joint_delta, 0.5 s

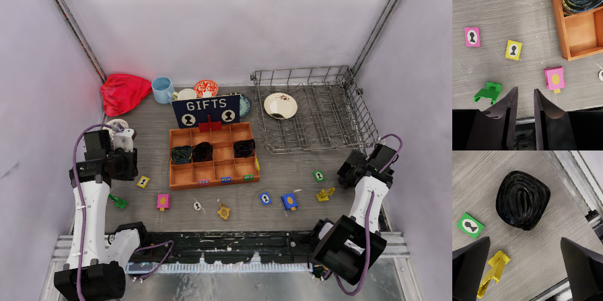R joints -37 60 38 -33 0 1, 204 -454 108, 46 -35 -81, -61 -80 0, 84. L joints 9 53 55 -59 11 16, 209 318 193, 56 -9 -82, -16 -99 0, 16. Camera -167 -5 978, 50 1 -87, -1 -100 -2

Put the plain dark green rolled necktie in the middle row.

R533686631441587718501 L500500500500500500501
